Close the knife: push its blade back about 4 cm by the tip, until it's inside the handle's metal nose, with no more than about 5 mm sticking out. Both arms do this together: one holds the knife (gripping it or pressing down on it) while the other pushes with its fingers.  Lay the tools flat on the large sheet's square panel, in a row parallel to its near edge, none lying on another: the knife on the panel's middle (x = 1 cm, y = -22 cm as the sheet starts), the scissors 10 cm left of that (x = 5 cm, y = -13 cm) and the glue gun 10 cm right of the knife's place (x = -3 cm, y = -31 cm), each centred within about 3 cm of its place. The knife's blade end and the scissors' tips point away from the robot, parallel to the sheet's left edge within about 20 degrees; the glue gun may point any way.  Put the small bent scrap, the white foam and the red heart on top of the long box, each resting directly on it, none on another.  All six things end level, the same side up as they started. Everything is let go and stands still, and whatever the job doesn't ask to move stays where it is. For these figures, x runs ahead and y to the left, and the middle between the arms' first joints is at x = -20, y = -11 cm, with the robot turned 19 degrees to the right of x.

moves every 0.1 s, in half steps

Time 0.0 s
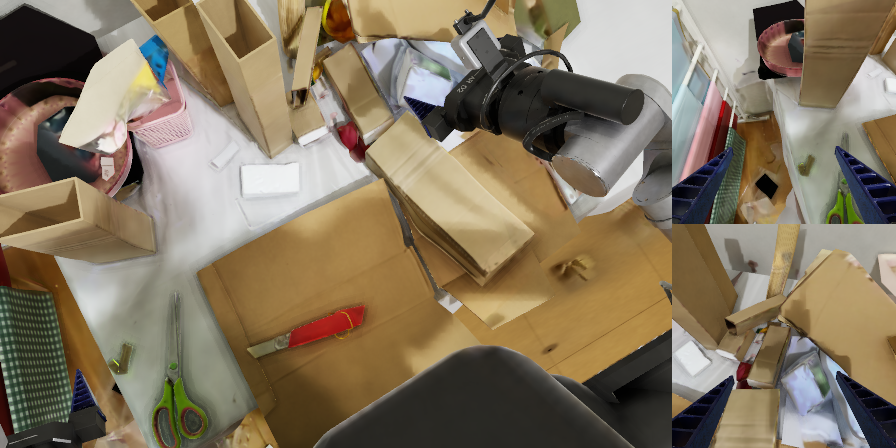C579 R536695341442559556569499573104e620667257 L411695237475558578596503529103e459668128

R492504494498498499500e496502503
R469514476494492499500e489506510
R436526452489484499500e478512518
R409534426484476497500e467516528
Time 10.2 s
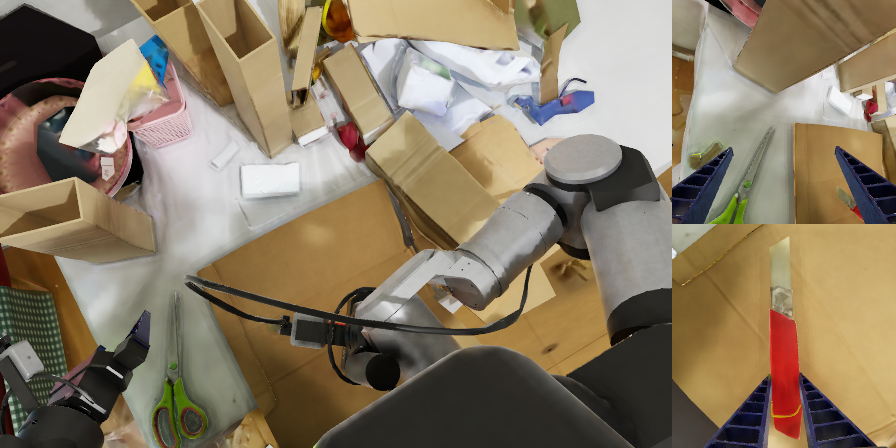C579 R509730252474596503510500599028e575665288 L434712255509569572570444544103e448677147

L582542546477492449500e467514569
L588538539472492451500e468510571
L586534530467494453500e468506573
L582532523463494460500e468500576
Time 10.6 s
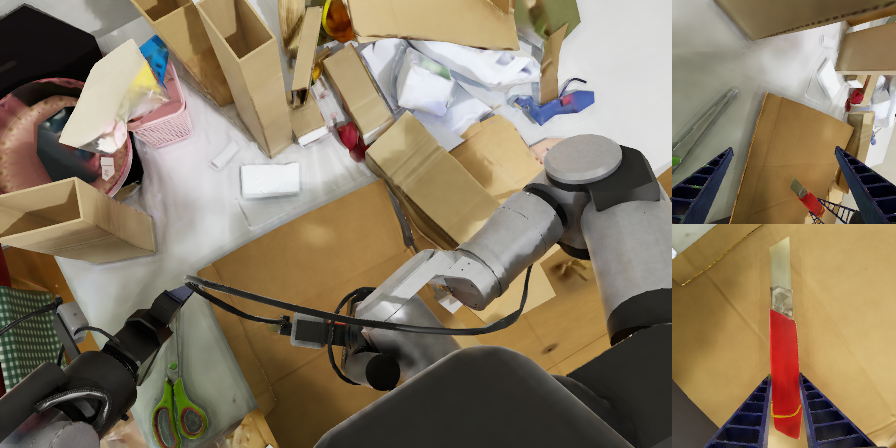C579 R509730252474596503510500599028e575665288 L452720262531576557544435562103e442679161

L575530515460492468500e471496575
L568526506456492470500e474492574
L555524500455492479500e476488575
L545522495454490485500e478484569
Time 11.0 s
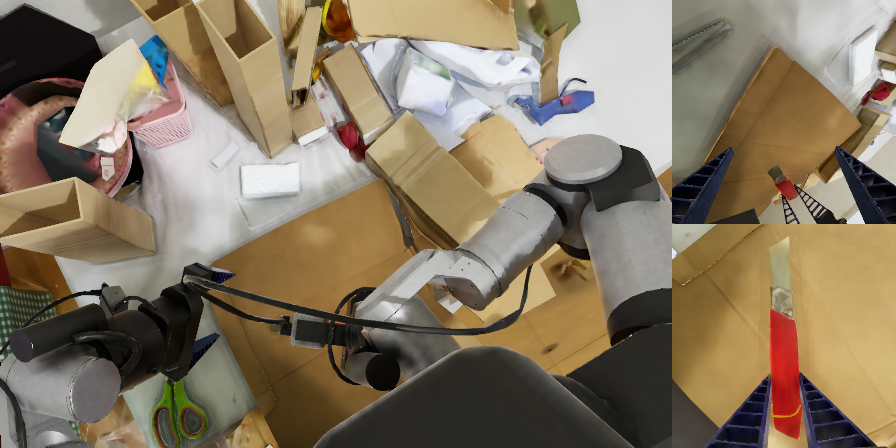C579 R509730252474597503510500599028e575665288 L465725263543583534527452584103e437677176

L537520491456490490500e480482566
L526518488458490495500e483480558
L516514485460488501500e486478553
L508510484464488505500e488478548
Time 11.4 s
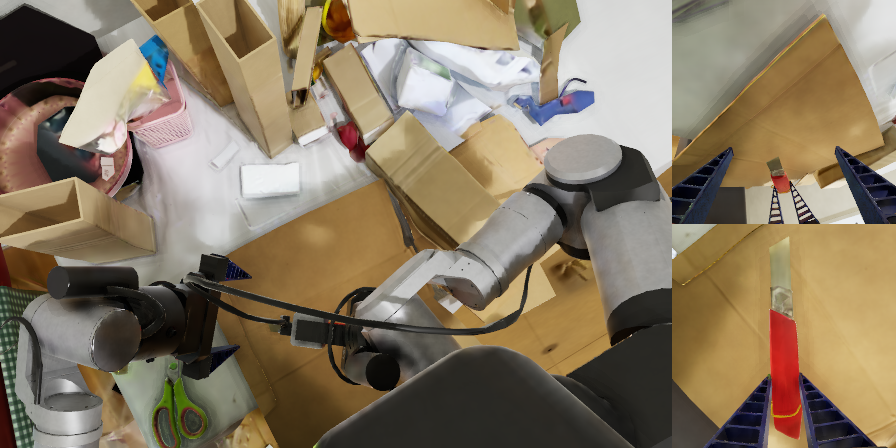C579 R509730252474597503510500599028e575665288 L470728260544589514518476595103e434674187

L503508484469490505500e492480540
L497506488473490505500e493482534
L495504491480492506500e495484529
L497502492486494507500e497488521
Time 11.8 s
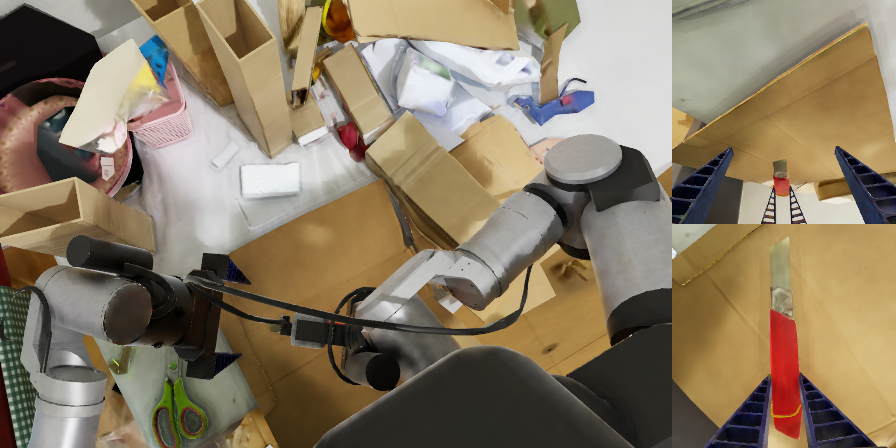C579 R509730252474596503510500599028e575665288 L470729257540592499510497599103e432670195

L498500495491496505500e497494512
Le499496506
hold
hold
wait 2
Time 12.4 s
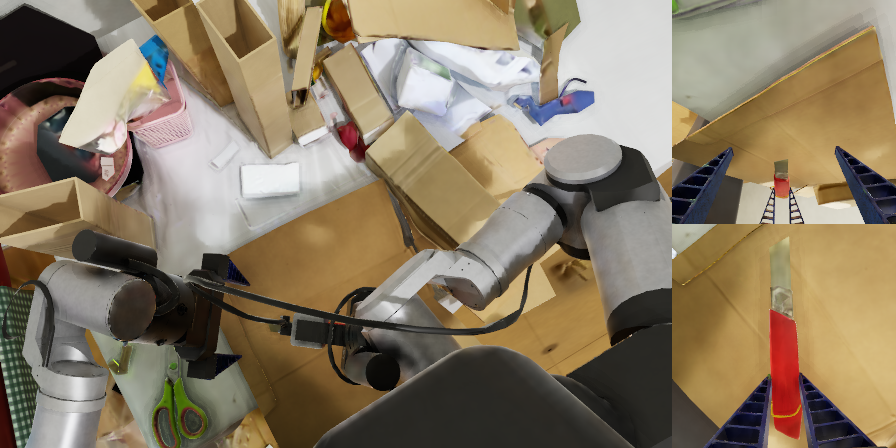C579 R509730252474597503510500599028e575665288 L470729257539592497509500600103e432669196

L505506498500500500460
L512512499500500500460
L519514498500500500460
L521514497500500500460e491490500
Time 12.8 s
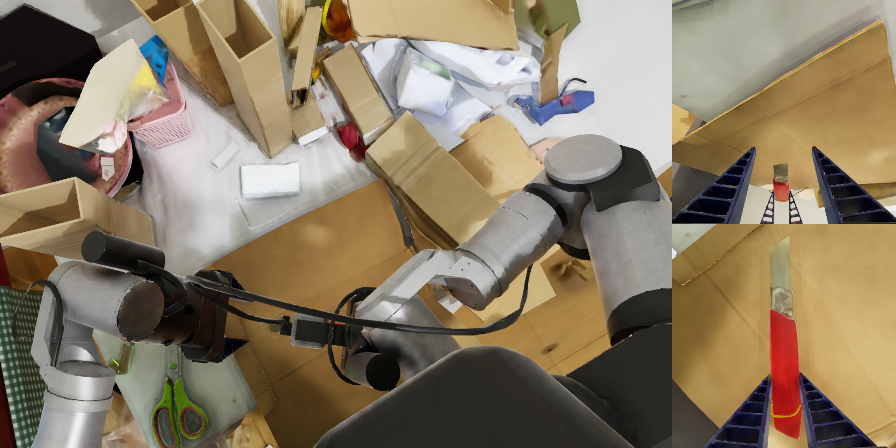C579 R509730252474597503510500599028e575665288 L473731257539592497509500600050e432670196

L519514498501502498460e488488501
L512512497500502500460
L518512500500500500474
L521514499500500500492
